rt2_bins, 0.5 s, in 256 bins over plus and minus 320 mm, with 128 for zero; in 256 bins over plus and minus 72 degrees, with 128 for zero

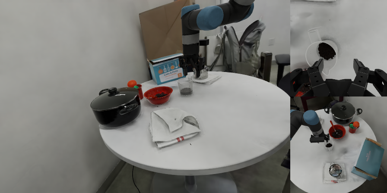R 649 -152 123, 8 0 -100, -100 3 -8, 62. Camera 221 449 361, 76 -51 -40, -62 -75 -22

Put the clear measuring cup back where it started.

0 122 128 139 128 128 128 0
